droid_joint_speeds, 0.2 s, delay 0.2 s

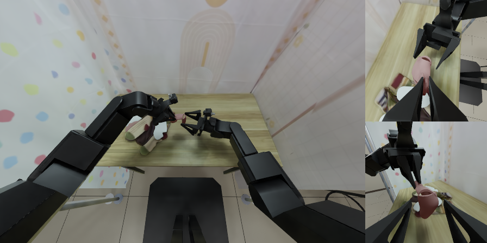R joints -13 8 14 -67 -1 64 -17, 506 13 154, 28 96 6, 96 -27 -11, 65. L joints 24 -26 -32 92 45 -49 -63, 496 68 183, 12 -64 -76, -98 -19 1, 11. Torso joints 20. Base. Camera 220 23 629, 50 0 -87, 1 -100 0

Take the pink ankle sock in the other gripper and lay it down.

[-0.02, -0.02, 0.01, 0.00, 0.00, -0.02, 0.01, 0.43, 0.00, 0.00, 0.00, 0.00, 0.00, 0.00, 0.00, 1.00, 0.000, 0.000, 0.000, 0.00]
